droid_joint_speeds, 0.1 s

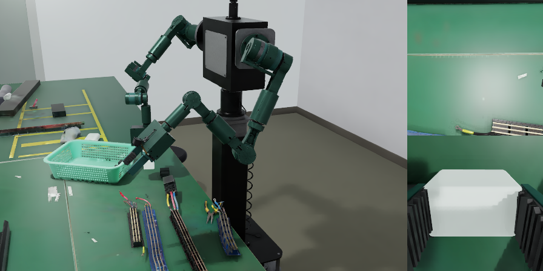R joints -45 89 25 -63 41 86 -5, 364 -89 115, -1 -1 -100, 96 -28 0, 45. L joints 65 79 -87 -112 2 91 -16, 557 461 343, 74 0 -67, -2 -100 -2, 80. Torso joints 55. Base. Camera 795 1722 907, -34 -87 -34, -93 37 0

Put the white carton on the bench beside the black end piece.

[-0.06, 0.04, 0.00, 0.18, -0.06, -0.15, -0.06, 0.46, 0.00, 0.00, 0.00, 0.00, 0.00, 0.00, 0.00, 0.00, 0.000, 0.000, 0.000, 0.00]
